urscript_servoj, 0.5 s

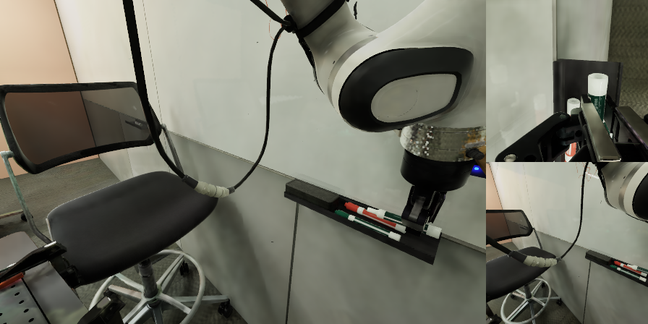R joints -29 40 -9 -99 30 154 -139, 596 -438 59, 32 -7 -95, -93 18 -33, 18. Camera 169 -375 306, 75 55 -38, 59 -81 -1
servoj([-0.5001, 0.6918, -0.1602, -1.7249, 0.5252, 2.6819, -2.4305])
rq_move(203)

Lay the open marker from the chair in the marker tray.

servoj([-0.5255, 0.7020, -0.1471, -1.6882, 0.5409, 2.6697, -2.4615])
rq_move(255)
